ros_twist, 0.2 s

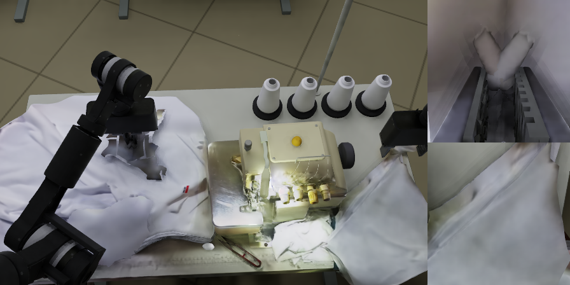R 482 -440 165, 1 0 -100, 0 -100 0, 80. L 561 196 120, 0 0 -100, 3 -100 0, 12. Camera 57 13 1032, 47 -2 -88, -4 -100 0

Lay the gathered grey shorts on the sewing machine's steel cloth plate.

right_twist: {linear: {x: 0.000, y: 0.000, z: 0.000}, angular: {x: 0.00, y: 0.00, z: 0.00}}
right_gripper: {position: 0.080}
left_twist: {linear: {x: -0.021, y: 0.005, z: 0.066}, angular: {x: -0.03, y: 0.01, z: 0.01}}
left_gripper: {position: 0.000}
